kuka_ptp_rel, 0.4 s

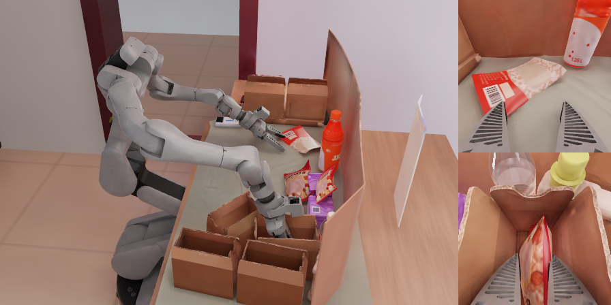R joints 36 -66 -123 -83 115 -49 -17, 608 -421 94, 37 1 -93, 3 -100 0, 56. L joints 88 40 -4 -115 -49 37 15, 583 350 21, 83 -2 -56, -2 -100 1, 109. Camera 510 -1555 1256, -8 82 -56, 100 10 0

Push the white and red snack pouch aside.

R: PTP_REL {A1 6.29, A2 -2.20, A3 4.61, A4 -0.94, A5 3.41, A6 -10.23, A7 -4.64}
R: GRIP(57.7)
L: PTP_REL {A1 -7.57, A2 1.91, A3 1.48, A4 9.41, A5 1.46, A6 -0.02, A7 -7.03}
L: GRIP(110.2)
